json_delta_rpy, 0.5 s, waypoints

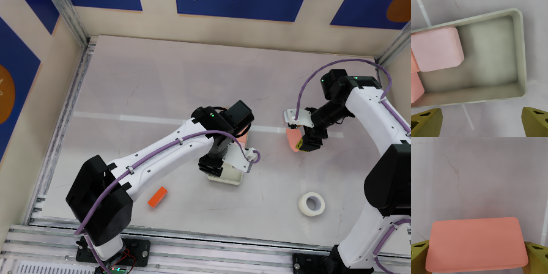R 375 -215 66, -14 36 -92, 99 9 -11, 66. L 274 29 100, 8 -12 -99, -95 29 -11, 67. Camera 40 59 802, 38 2 -92, 8 -100 1

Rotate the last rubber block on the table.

{"right": {"position": {"x": 13.4, "y": -26.0, "z": 6.3}, "rotation": {"roll": -26.1, "pitch": -6.4, "yaw": -0.4}, "grip": 0.55}, "left": {"position": {"x": -46.7, "y": 73.1, "z": 1.9}, "rotation": {"roll": 4.5, "pitch": -0.6, "yaw": -5.5}, "grip": 0.85}}
